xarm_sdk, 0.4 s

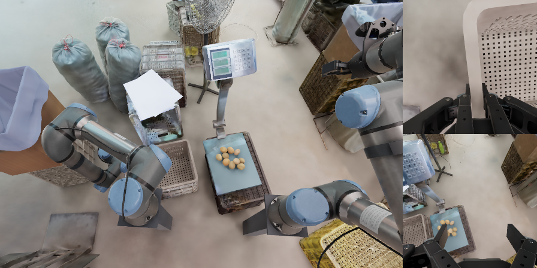R 376 -371 1197, 51 -1 -86, -2 -100 0, 87. L 315 621 274, 1 1 -100, 21 -98 -1, 18. Camera -138 46 1708, 47 2 -88, 5 -100 1
right.set_servo_cartesian([376.1, -371.0, 1197.2, -180.0, -30.6, -1.3])
right.set_gripper_position(848)
left.set_servo_cartesian([315.5, 620.6, 274.3, -179.7, -0.5, 12.0])
left.set_gripper_position(170)

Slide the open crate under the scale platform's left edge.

left.set_servo_cartesian([307.5, 591.3, 274.0, -179.8, -0.4, 11.8])
left.set_gripper_position(0)
